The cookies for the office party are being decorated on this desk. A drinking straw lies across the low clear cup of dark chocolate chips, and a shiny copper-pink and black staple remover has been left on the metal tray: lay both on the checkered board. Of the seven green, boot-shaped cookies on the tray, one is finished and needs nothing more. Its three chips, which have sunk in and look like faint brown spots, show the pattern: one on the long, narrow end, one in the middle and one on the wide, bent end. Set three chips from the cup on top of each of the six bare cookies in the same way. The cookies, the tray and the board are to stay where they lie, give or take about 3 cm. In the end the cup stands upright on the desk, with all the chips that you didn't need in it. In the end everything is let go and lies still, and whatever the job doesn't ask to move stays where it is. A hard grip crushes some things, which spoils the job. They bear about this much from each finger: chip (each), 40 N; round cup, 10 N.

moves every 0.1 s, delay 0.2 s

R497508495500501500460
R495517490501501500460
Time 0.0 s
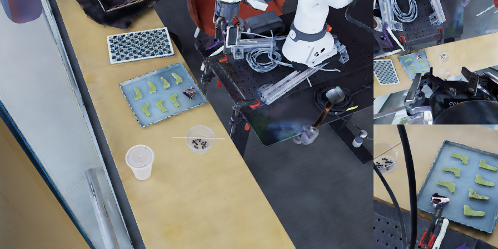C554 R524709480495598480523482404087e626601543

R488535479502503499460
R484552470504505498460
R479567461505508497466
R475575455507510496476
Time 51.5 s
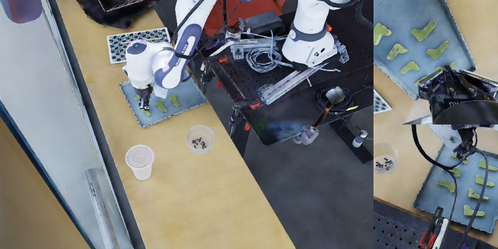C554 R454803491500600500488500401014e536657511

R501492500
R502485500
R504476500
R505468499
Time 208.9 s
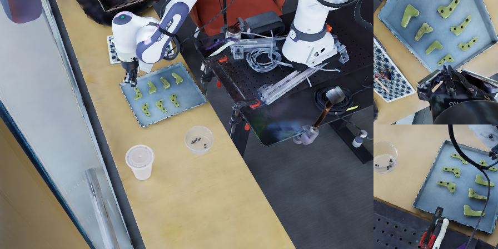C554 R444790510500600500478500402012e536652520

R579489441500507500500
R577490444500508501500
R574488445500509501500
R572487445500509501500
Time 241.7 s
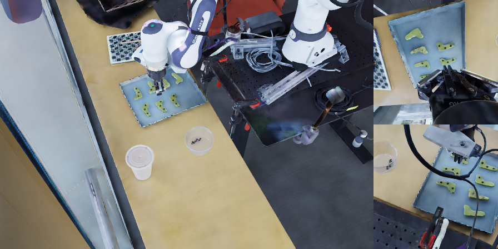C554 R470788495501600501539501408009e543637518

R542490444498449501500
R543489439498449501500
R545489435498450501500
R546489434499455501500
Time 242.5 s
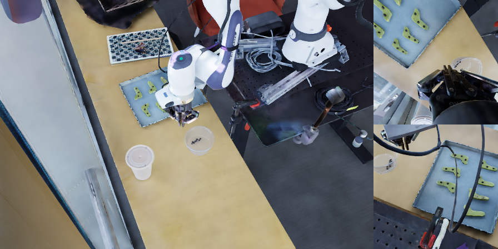C554 R494788455501600500596499472009e548635508

R514504483500495500500
R508506492
R503507496
R500506498
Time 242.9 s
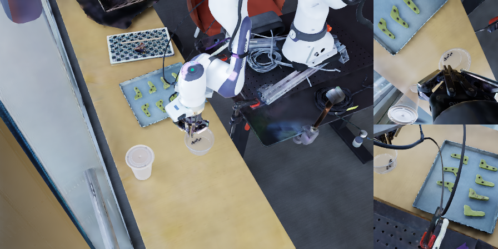C554 R500789448501600500598499479009e550636503

R499504497
R499502496
R499500496
R499499496
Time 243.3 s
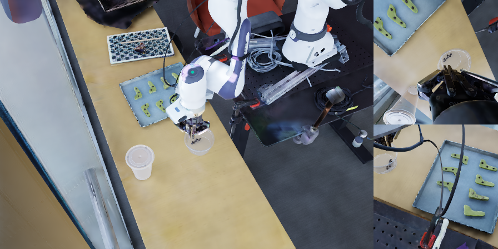C554 R500791448502600501598498479009e549637503

R500499496
R500499496
R500499498
hold
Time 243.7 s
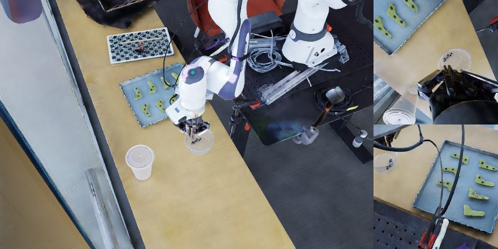C554 R500791448501600500598499479009e549637502

hold
hold
hold
hold
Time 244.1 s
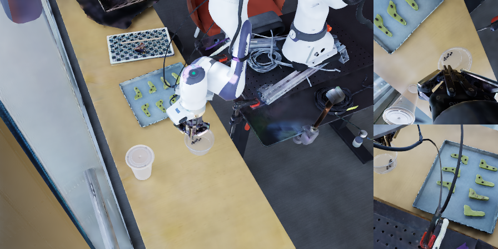C554 R500791447500600500598500480009e550637501

hold
R507506500498500512500
R511513501498500521500
R516513502498500521500
R519515500499500513500
R512516498499500506500
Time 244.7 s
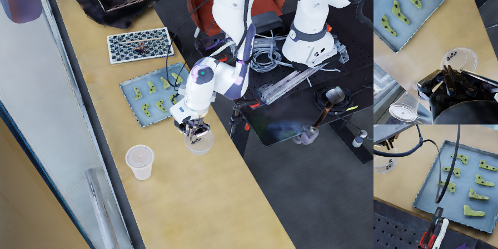C554 R499793448484599498597515480009e554638494

R500519502
R491523506
R488521506
R488518503
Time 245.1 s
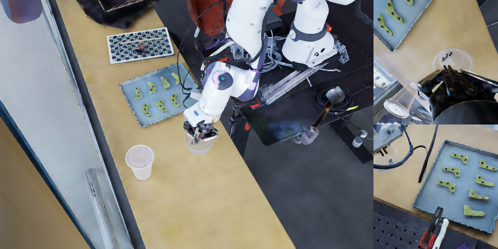C554 R503797447479598497596520480009e560640485

R492513500
R494509499
R496506499
R497505499
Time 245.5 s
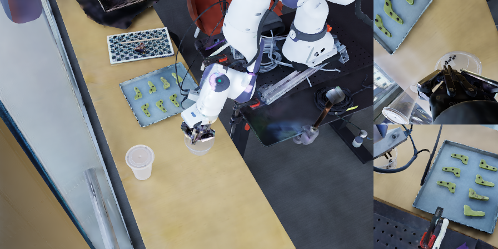C554 R501801448479598497596520479009e559643484

R498506500
R498508500
R498509500
R499509500
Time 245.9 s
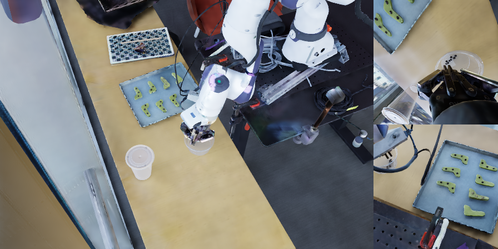C554 R501801448479598497596520479009e558644484

R499507499
R499505499
R499504499
R499504500
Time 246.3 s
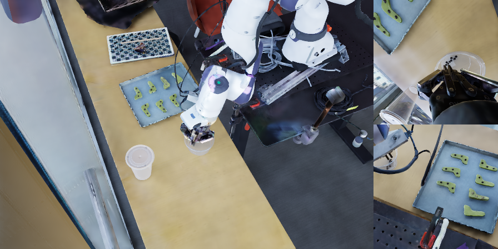C554 R501802448479598497596520480009e558645483

R499505500
R499506500
R500506499
R500506499
R500506499
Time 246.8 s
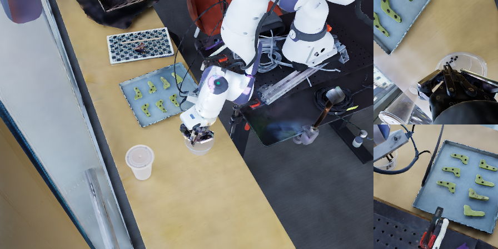C554 R500803448479598497596520480009e557646483

R500505499
R500504499
R500503499
R500502499500500500491
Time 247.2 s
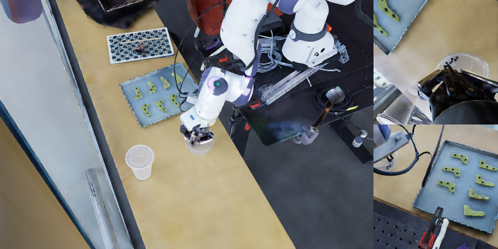C554 R500805448479598497596520480009e557647483

R501502499500500500491
R501502500500500500493
R502501500500500499494
R502501501500500499494
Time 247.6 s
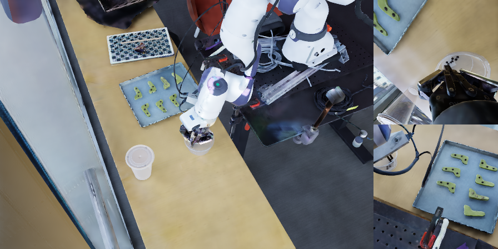C554 R500805448479598497596520479006e557647483

R502501501
R502501501
R502501501
R502501501
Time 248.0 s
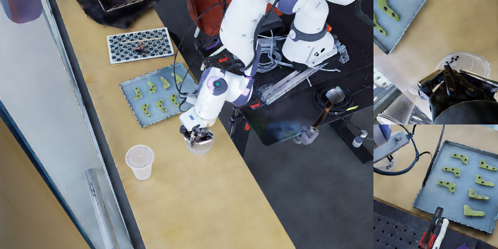C554 R500805448479598497596520479006e557647483

R502501501
R502500501
R502500501
R502500501
R502500501
R502500501
R502500501
R502500501
R502500501
R502500501
R504493501
R506486501
R507473501
R507459501
R500441515
R494426531
R480437558502506498494
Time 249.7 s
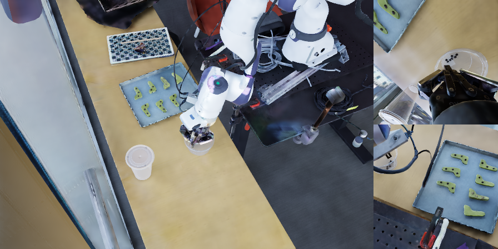C554 R500800446479598495596520479006e557643487

R470453579502512496494
R464473591501520493495
R462486593500525490495
R461493589499530489495
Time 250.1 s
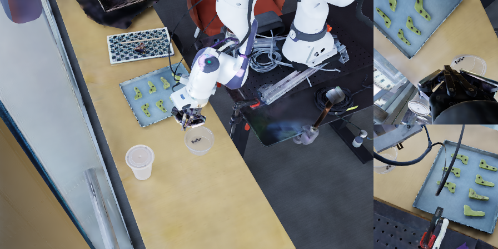C554 R489787463480598497593518467006e554634500

R460494583498532488495
R457493578498533489495
R456495574498532489495
R454500573497529490495
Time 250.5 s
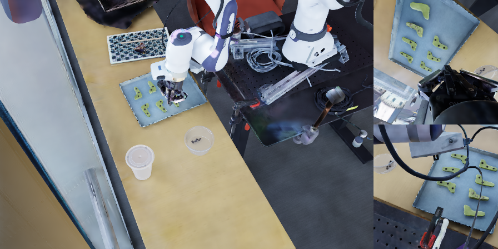C554 R475787492489599501577509437006e546633519

R454504572497525490495
R458515563497516493495
R461525554498508495495
R474531532498502496495
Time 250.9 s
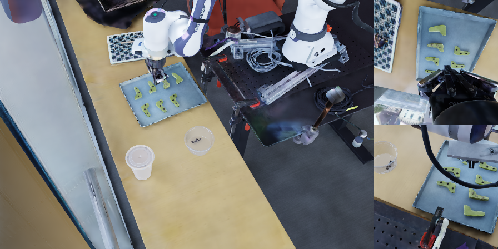C554 R461786518497600501556503417006e541638531

R484534513498500496495
R492527499498499497495
R496518492499498497495
R498507492499498498495
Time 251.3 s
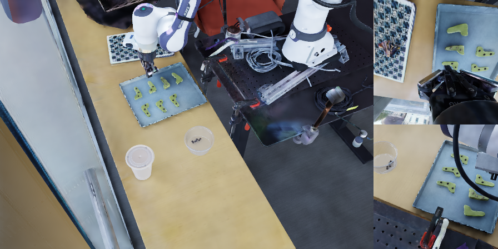C554 R455796528498600501553502415006e536646537

R498499493
R499495495
R500495495
R501496495
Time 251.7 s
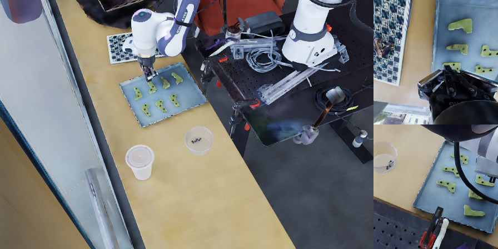C554 R454799527498600500553501415006e534650537

R502498495499498498495
R503500496
R502501498
R502501500
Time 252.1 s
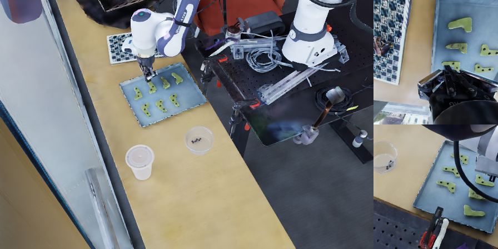C554 R453799526499600499554500416006e534650537

R502502500
hold
hold
R501501500
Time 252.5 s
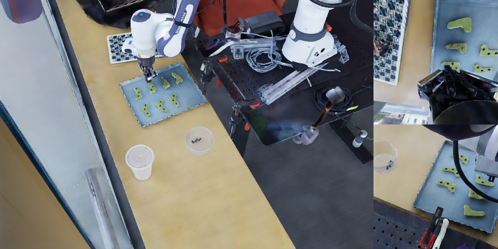C554 R454799526499600499554500416006e534651537

R500502500
R500503500
R500504500
R500504501
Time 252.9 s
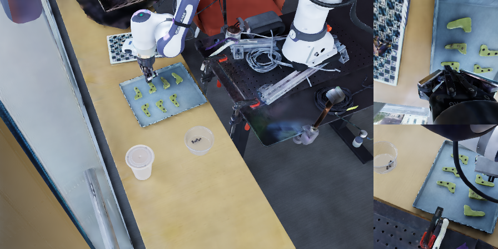C554 R454800526500600499554499416006e534651537

R501503501
R500502501
hold
R500502501
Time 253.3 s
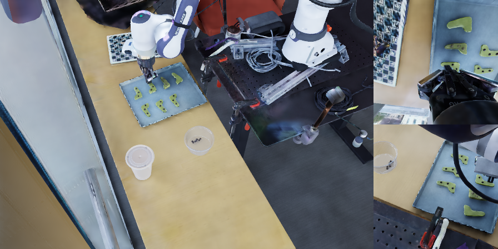C554 R454801526500600499554499416006e534652537

R500503501
R500504501
R500504501
R500503501
R500502502
R499501502
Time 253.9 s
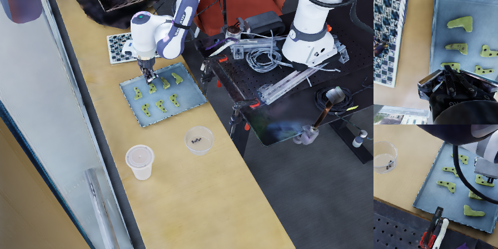C554 R454802526500600499554499416006e534653537

R499501502
hold
hold
hold
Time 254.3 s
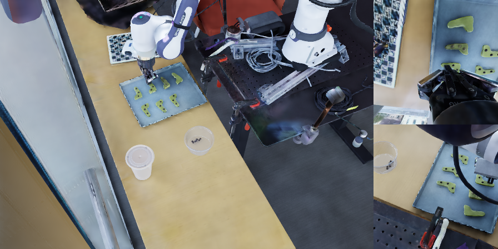C554 R454802526500600499554499416006e534653537

hold
hold
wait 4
R500500500500500500514
R500500500500500500513
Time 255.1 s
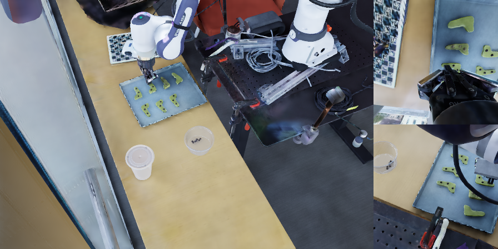C554 R454802526500600499555499416006e533653536

R500500500500500500512
hold
R501493500
R502486500
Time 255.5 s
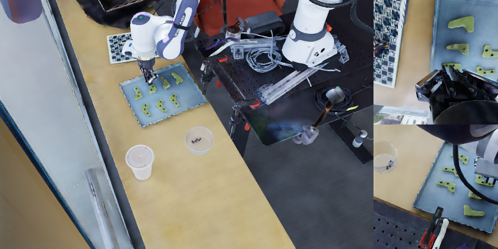C554 R454802526500600499555499416018e534653536

R503477499
R504469498
R514457485500498499494
R526449472500495498494
R542454452500490498500
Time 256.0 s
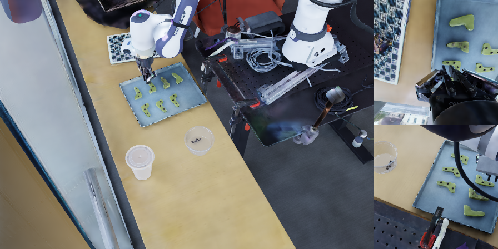C554 R452798526498600500555501416016e535650535

R553462438501485498500
R560474432501481498500
R562483431501478499500
R559488433501476500500
